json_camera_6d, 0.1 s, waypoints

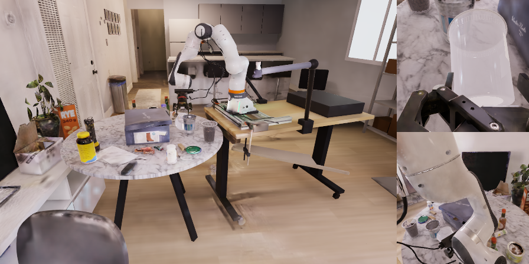R -118 -136 1758, 7 81 -58, -100 3 -6, 84. Camera 635, 0 -92 -39
{"arm": {"position": [-0.118, -0.136, 1.758], "rotation": [0.033, -0.580, -0.814, -0.997, 0.034, -0.064], "gripper": 0.084}}

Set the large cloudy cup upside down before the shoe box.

{"arm": {"position": [-0.121, -0.119, 1.765], "rotation": [0.039, -0.567, -0.823, -0.997, 0.031, -0.069], "gripper": 0.083}}
